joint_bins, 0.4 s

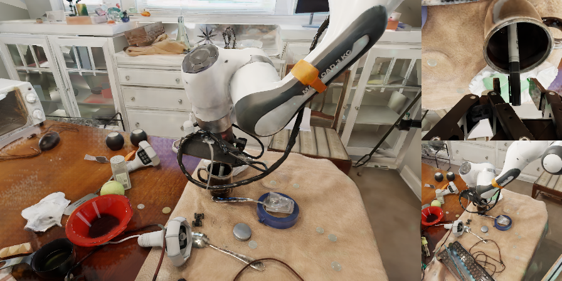R joints -4 33 15 -103 -46 125 119, 652 11 110, 7 -45 -89, 99 16 0, 37. Camera 383 528 511, 44 -73 -52, -85 -52 0

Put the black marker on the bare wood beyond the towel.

128 128 128 127 128 128 129 1
